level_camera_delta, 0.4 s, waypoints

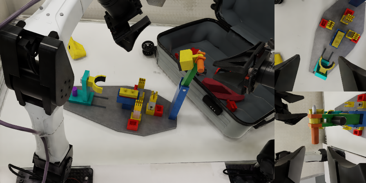R 262 408 441, -70 29 65, 35 93 -4, 40. L 26 430 560, 56 79 24, 31 6 -95, 69. Camera 710, 10 76 64, 99 -13 0

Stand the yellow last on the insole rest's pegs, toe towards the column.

R496499495499496502499 L413568596509405521509
